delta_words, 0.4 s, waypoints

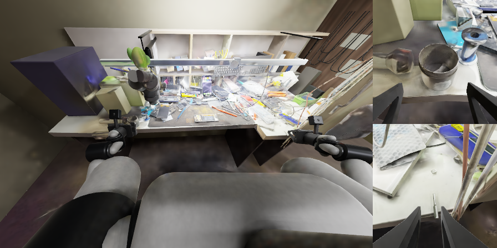R 606 451 371, 8 55 83, 99 0 -10, 23. L -316 428 396, -9 42 90, 100 0 10, 73. Base. Camera 489, 1 72 69, 100 -2 0

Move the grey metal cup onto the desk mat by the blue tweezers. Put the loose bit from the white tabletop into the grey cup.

R right 5 down 14 away 5 open 1 L right 3 down 4 away 2 open 1 B500500500
